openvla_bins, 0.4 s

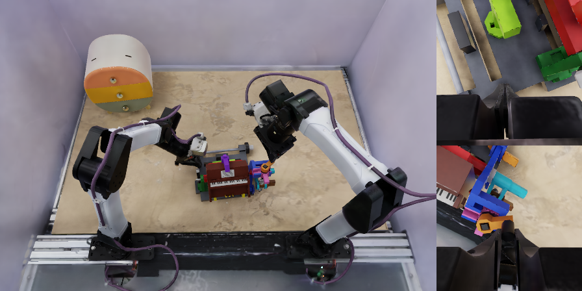R 162 30 857, -19 37 91, 79 -49 36, 16. L -66 66 1023, 79 45 42, -22 84 -50, 0. Camera 966, 0 -49 -87

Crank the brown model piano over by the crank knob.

128 128 128 128 128 128 0 128 128 128 128 129 128 0
